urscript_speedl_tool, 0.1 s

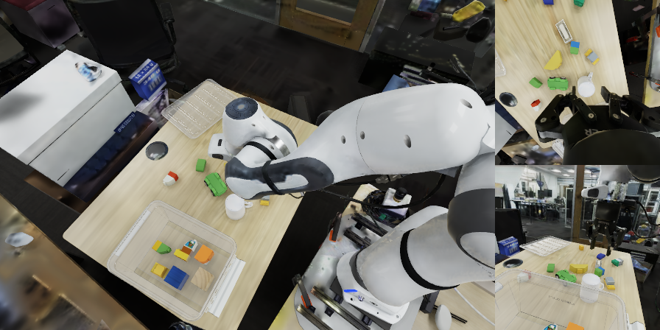R -14 758 388, 0 100 2, 61 2 -80, 63. Camera 939, 0 86 51, 100 0 0

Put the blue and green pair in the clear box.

speedl(in_tool([0.201, -0.090, 0.153, 0.01, -0.01, 0.31]), a=5)
rq_move(70)
